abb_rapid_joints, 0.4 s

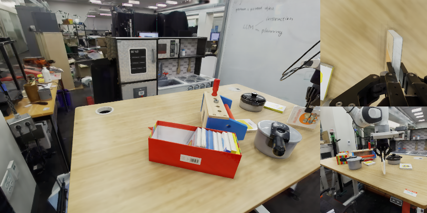R joints -22 -4 -5 -138 0 135 -62, 431 -222 98, 1 0 -100, -55 83 -1, 13. Camera 249 639 392, 77 -46 -45, -51 -86 2
MoveAbsJ [-22.2,-4.5,-5.0,-138.1,0.3,135.0,-62.4], vmax, fine, tool0;
g_MoveTo 13.1;

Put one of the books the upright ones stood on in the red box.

MoveAbsJ [-23.0,-9.1,-4.2,-133.7,-0.2,125.5,-62.0], vmax, fine, tool0;
g_MoveTo 0.0;
